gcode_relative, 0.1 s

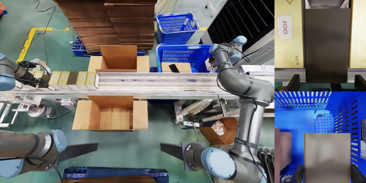R 826 -882 -102, 13 0 -99, 0 -100 0, 76. L 450 590 87, 1 0 -100, 0 -100 0, 87. Camera 102 -91 816, 39 -1 -92, 0 -100 1

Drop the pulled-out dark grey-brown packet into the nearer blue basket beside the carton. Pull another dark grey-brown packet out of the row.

T1 G91 G1 X0.0 Y0.0 Z0.0 A0.0 B0.0 C0.0 S87.6
T2 G91 G1 X0.1 Y-0.1 Z-5.1 A0.0 B0.0 C0.0 S87.3
